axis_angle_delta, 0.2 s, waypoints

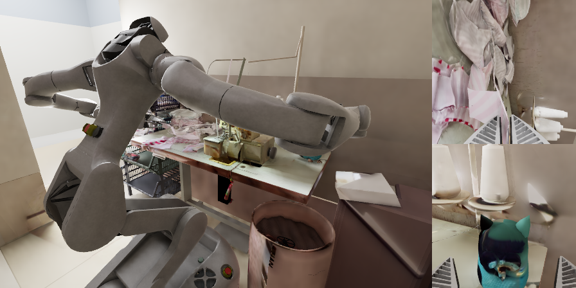R 608 -399 156, 81 43 -40, 47 -88 1, 119. L 354 417 125, 85 -45 -26, 24 -10 97, 10. Camera -385 -627 443, 72 61 -34, 65 -76 0

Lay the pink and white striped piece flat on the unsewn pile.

right position: -0.1 0.1 -0.4; rotation: -0.49 0.77 0.41 0.5; gripper: 12.0
left position: -2.0 0.9 -2.1; rotation: -0.04 1.00 0.08 0.9; gripper: 0.6
